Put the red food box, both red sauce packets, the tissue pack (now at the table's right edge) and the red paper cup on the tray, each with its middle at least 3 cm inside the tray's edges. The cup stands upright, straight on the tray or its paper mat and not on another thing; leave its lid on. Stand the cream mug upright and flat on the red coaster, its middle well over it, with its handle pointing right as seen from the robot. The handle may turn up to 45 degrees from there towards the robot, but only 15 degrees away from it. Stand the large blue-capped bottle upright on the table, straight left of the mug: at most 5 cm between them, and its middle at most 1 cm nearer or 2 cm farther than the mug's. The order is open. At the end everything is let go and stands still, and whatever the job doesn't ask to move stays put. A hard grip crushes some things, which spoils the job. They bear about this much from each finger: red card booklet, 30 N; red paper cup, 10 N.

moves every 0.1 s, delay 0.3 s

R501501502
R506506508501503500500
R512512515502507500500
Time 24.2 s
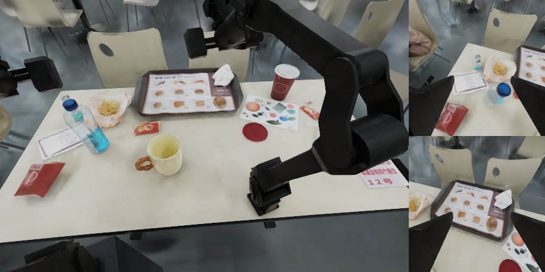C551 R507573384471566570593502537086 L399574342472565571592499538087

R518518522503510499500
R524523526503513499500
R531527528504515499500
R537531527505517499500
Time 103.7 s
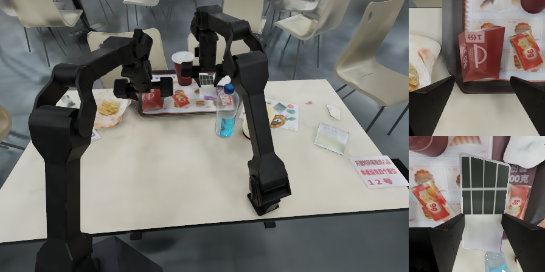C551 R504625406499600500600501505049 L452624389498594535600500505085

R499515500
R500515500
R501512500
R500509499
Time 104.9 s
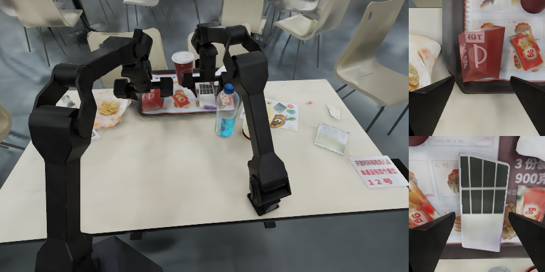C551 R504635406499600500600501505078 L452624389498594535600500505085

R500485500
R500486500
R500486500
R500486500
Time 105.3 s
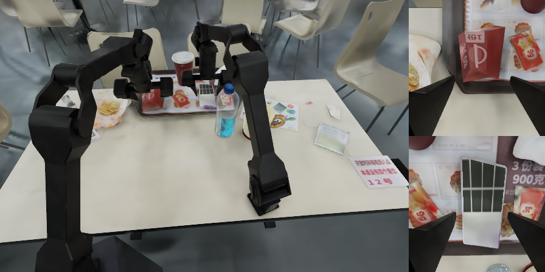C551 R504632406499600500600501505078 L452624389498594535600500505085

R500486500
R500486500
R501486500
R501487500
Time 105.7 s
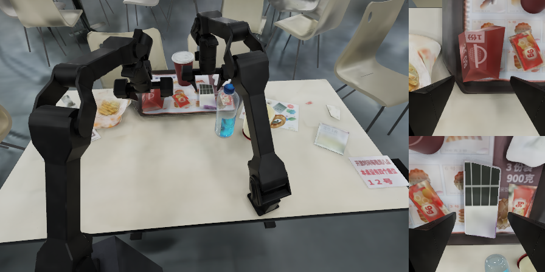C551 R504627406499600500600501505078 L452624389498594535600500505085

R500492500
R500498500
hold
hold
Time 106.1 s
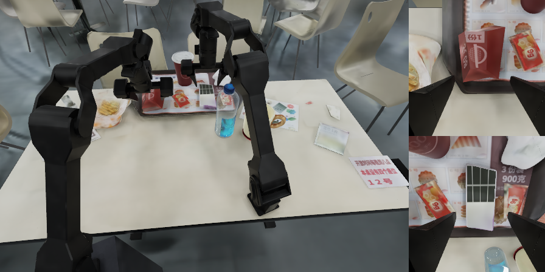C551 R504621406499600500600501505078 L452624389498594535600500505085

hold
hold
hold
hold
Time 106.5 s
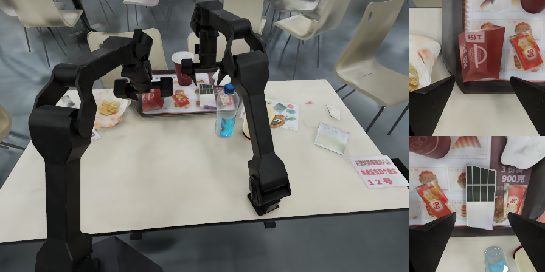C551 R504621406499600500600501505078 L452624389498594535600500505085

hold
hold
hold
hold
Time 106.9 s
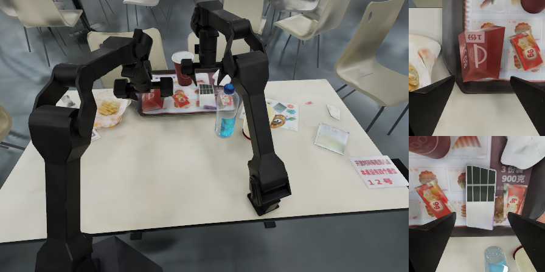C551 R504621406499600500600501505078 L452624389498594535600500505085

hold
hold
hold
hold
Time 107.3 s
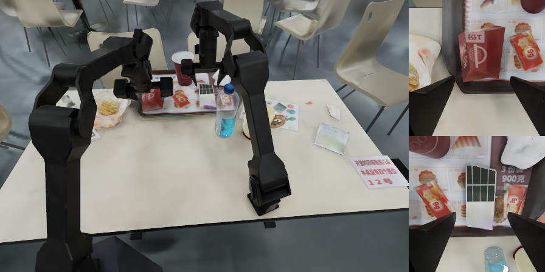C551 R504621406499600500600501505078 L452624389498594535600500505085

done
